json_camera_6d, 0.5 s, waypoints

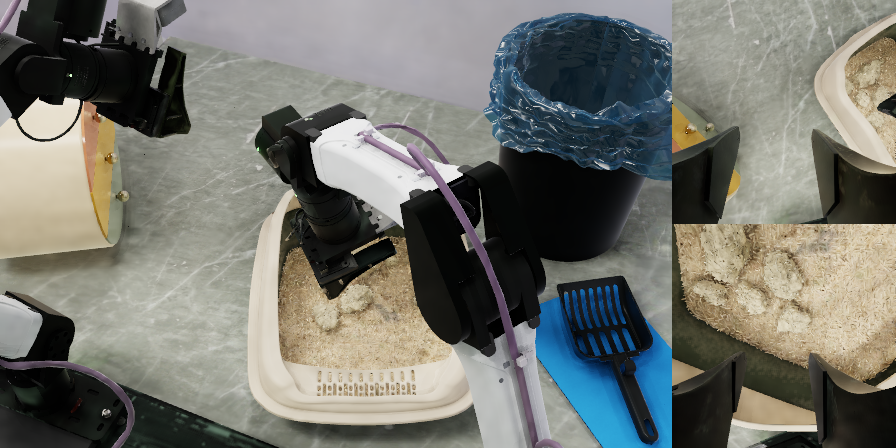R -10 61 1051, 23 50 83, 39 74 -55, 56. L -207 -136 996, 50 -6 87, 80 42 -43, 60. Camera 903, -2 -69 -73
{"right": {"position": [-0.010, 0.061, 1.051], "rotation": [0.893, -0.449, 0.023, 0.385, 0.738, -0.554], "gripper": 0.056}, "left": {"position": [-0.207, -0.136, 0.996], "rotation": [0.338, -0.905, -0.259, 0.799, 0.422, -0.428], "gripper": 0.060}}

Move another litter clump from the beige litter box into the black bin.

{"right": {"position": [-0.018, 0.084, 1.058], "rotation": [0.925, -0.379, 0.010, 0.312, 0.746, -0.588], "gripper": 0.057}, "left": {"position": [-0.207, -0.136, 0.996], "rotation": [0.339, -0.904, -0.259, 0.800, 0.422, -0.427], "gripper": 0.060}}
